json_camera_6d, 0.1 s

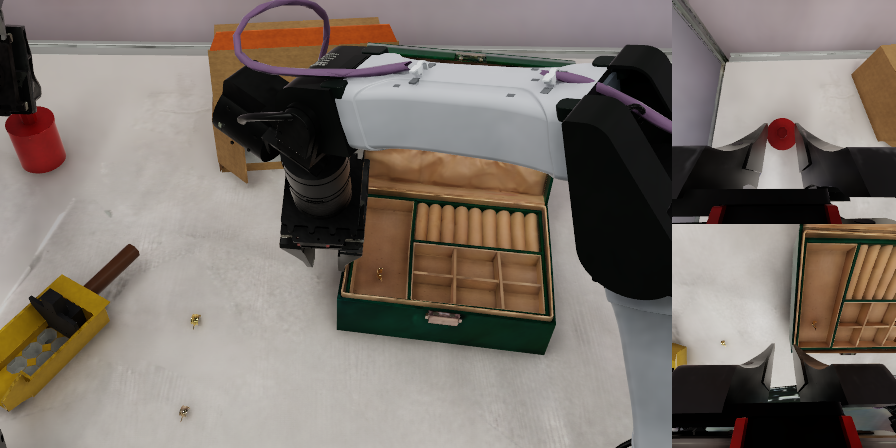R -11 31 792, 5 32 95, 100 5 -7, 28. L -399 -173 937, 3 -41 91, 100 3 -2, 39. Camera 699, 1 -67 -74
{"right": {"position": [-0.011, 0.031, 0.792], "rotation": [0.068, -0.948, 0.311, 0.996, 0.048, -0.071], "gripper": 0.028}, "left": {"position": [-0.399, -0.173, 0.937], "rotation": [0.023, -0.912, -0.410, 0.999, 0.032, -0.016], "gripper": 0.039}}

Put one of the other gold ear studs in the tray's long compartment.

{"right": {"position": [-0.040, 0.035, 0.787], "rotation": [0.064, -0.951, 0.302, 0.995, 0.039, -0.088], "gripper": 0.034}, "left": {"position": [-0.399, -0.173, 0.936], "rotation": [0.023, -0.911, -0.411, 0.999, 0.033, -0.016], "gripper": 0.040}}
